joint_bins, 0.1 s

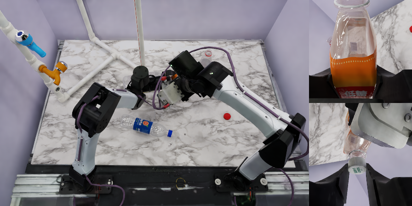R joints 45 91 93 -63 20 -88, 328 -105 261, 55 8 -83, 65 58 49, 29. L joints -33 121 65 61 49 32, 393 -88 166, 14 -99 5, -80 -14 -58, 41. Camera -168 40 957, 49 -1 -87, -1 -100 0

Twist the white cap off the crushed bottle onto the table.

128 128 128 128 128 128 0 128 128 128 129 128 128 0
